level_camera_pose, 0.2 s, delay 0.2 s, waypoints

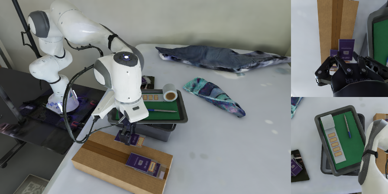R -59 559 423, -3 100 -3, 29 4 96, 56. Camera 714, 0 64 77, 100 0 0
R485640356497600497529504596056

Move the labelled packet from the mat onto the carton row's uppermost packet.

R488645341500600500534501594046
